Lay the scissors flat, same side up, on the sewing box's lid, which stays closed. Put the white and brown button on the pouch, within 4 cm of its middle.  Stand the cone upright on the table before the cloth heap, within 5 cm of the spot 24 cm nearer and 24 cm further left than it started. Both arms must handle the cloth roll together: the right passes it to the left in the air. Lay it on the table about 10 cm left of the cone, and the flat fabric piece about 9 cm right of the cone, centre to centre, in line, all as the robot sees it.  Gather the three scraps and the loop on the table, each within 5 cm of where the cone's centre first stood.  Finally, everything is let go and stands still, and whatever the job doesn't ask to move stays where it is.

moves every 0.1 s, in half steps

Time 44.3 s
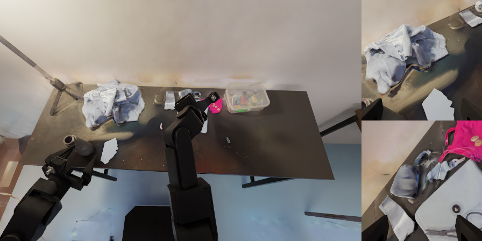C565 R507642335508568573559556442060e514636233 L424627285523536590589529465071e358616188

R469504530493512515500 L533474515515518509500
R478502518495508508500e494484530 L523478512513514509500e492492523
R477504510496500506500e508490521 L509484511506506504500e493492517
R480508518495510508500 L523478514513514509500
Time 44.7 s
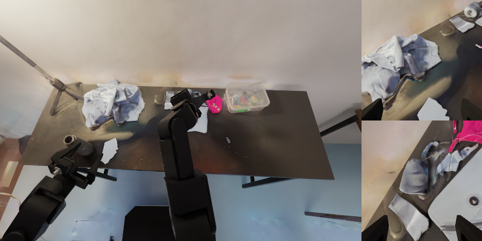C565 R503642338508570571551558437060e513632239 L429626286529533590585534460071e358617191

R490508519495510508500e498484526 L523476512513514509500e494494524
R485502511495504508500e510486523 L507482511508506503500e493492515
R496498504e523496512 L498486506e493492507
R495506518496510506500 L523480510511514509500
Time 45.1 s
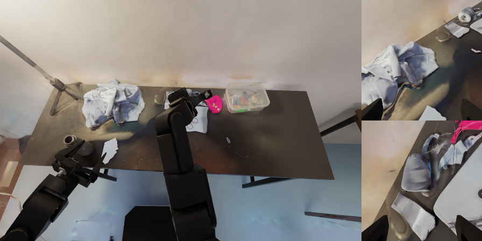C565 R501644340508572568545559433060e513630242 L432625286533531589582538457071e358617193

R496502520496510506500e492482523 L523480510511514509500e494494524
R485498513496502506500e500486520 L507480511510506503500e495494518
R488518525498506504500 L521480512513512507500
R492524521498506504500e496488518 L519482510511512507500e496494522
